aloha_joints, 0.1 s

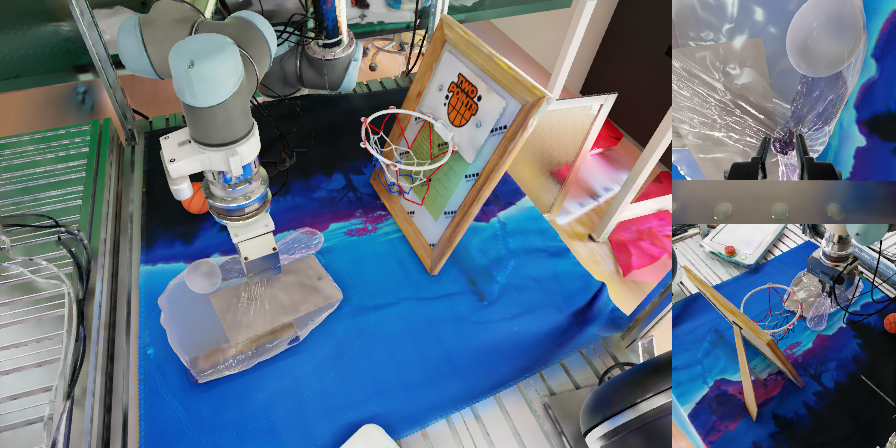R joints -26 -76 98 -112 -89 57, 556 -146 52, 0 0 -100, -99 -14 0, 21. Camera 1030 -135 660, -64 17 -75, 28 96 -2
[-0.456, -1.333, 1.711, -1.962, -1.546, 0.991, 0.19]

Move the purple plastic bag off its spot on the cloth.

[-0.498, -1.405, 1.708, -1.882, -1.544, 0.818, 0.00]
